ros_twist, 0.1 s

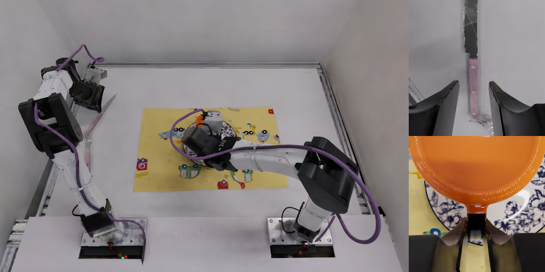R 271 4 90, 72 9 -69, 3 -99 -11, 15. L 465 450 60, 35 -12 -93, -35 -94 -1, 35. Camera -111 12 851, 49 0 -87, 0 -100 0

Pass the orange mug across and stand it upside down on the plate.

right_twist: {linear: {x: 0.000, y: 0.004, z: 0.004}, angular: {x: 0.03, y: -0.01, z: 0.01}}
right_gripper: {position: 0.000}
left_twist: {linear: {x: 0.003, y: -0.002, z: 0.001}, angular: {x: 0.02, y: -0.03, z: -0.04}}
left_gripper: {position: 0.036}
